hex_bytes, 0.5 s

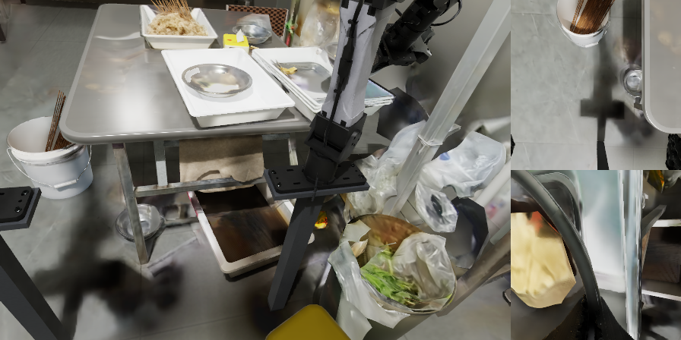R 320 259 729, -14 88 45, 26 48 -84, 6. L -537 114 576, -12 89 44, 97 0 25, 94. Camera 427, 8 64 76, 99 -12 0

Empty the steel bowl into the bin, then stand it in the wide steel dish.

87EA7A6997CC82182CFFF800800800800800800000
